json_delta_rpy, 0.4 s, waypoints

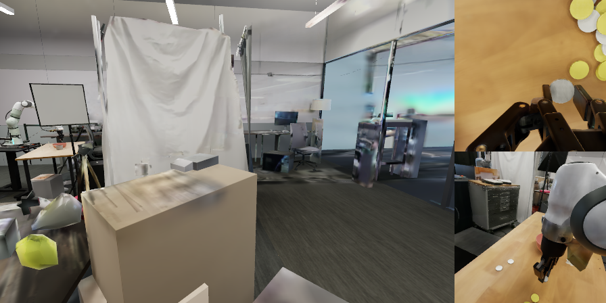R 537 158 79, 0 1 -100, -3 100 1, 27. Camera 2899 -3476 615, 7 98 -20, 100 -7 0

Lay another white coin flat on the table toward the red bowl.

{"arm": {"position": {"x": 135.8, "y": -47.8, "z": -10.4}, "rotation": {"roll": -0.9, "pitch": 0.4, "yaw": -0.8}, "grip": 0.00}}
